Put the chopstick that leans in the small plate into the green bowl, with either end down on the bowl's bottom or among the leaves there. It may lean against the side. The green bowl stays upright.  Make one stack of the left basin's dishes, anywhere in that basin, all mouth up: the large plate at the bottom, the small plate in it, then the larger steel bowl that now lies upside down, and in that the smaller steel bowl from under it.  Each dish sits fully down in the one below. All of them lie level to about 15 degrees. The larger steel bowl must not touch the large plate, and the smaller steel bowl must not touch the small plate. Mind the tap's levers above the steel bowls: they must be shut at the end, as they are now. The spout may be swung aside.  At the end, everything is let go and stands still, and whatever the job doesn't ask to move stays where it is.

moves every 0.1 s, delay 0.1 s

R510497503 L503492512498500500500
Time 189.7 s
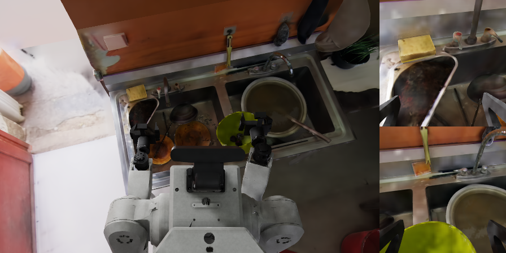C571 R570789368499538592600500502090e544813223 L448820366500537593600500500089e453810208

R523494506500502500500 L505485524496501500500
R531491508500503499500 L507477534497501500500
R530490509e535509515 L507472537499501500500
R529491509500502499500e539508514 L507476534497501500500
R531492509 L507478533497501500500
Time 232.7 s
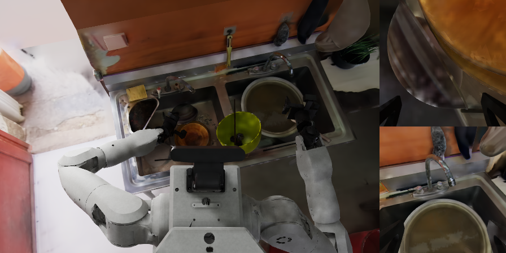C571 R616774380506537593600502493090e633790230 L482871392534565568468576443087e387779299

L505500508
L504491509503500498500
L506483511506500496500
L506480510508499495500
L503483506508499495500
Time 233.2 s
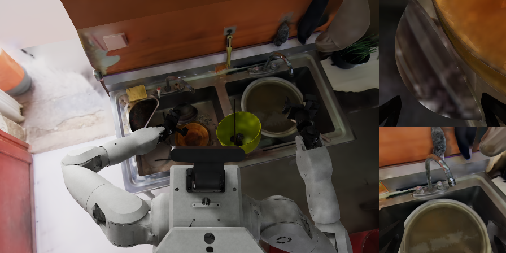C571 R616774380506537593600502493090e633790230 L484869396536560571470580447087e389781300

L503486503508499495500
L501488502508499495500e499507488
L502488503508499495500e500508489
L503487505509499494500
L504489504509500494500
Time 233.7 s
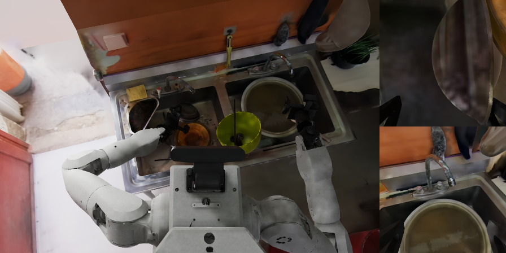C571 R616774380506537593600502493090e633790230 L487861399540546579479589459087e390784297

L504486507510500494500
L502491505506500497500
L502496502
L501496502
L501496503
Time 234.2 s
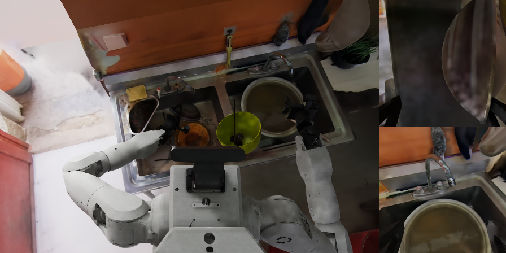C571 R616774380506537593600502493090e633790230 L488858399542536583485593467087e390785295

L500496503
L500497502
L501497502
L500498502
L500498501
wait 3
L502502502503499498460
L504503503505499496460
L508504504505500496460
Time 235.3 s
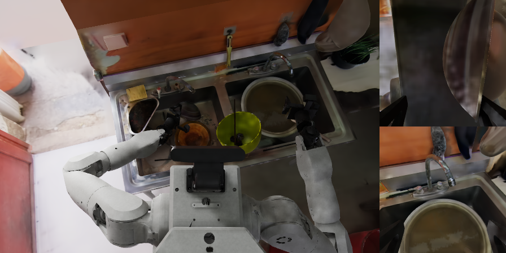C571 R616774380506537593600502493090e633790230 L488857401543533584486594470074e390785295

L510505501505501496469
L511504503505500496485
L510503505504500496500
L508503502502500498500
L508500503503500498500
